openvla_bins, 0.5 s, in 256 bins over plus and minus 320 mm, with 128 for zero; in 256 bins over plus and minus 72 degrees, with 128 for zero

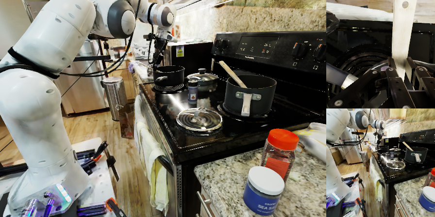R -52 -250 978, -28 91 29, -32 -38 87, 21. Camera 307, -6 -90 -44

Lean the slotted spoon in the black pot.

128 124 127 128 128 129 117
